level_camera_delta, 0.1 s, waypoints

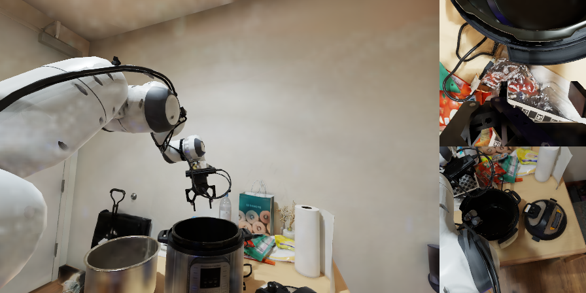R -70 228 839, 18 97 -15, -97 16 -17, 70. Camera 487, 0 -8 100, 100 -4 0

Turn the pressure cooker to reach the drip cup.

R501550496489501494501
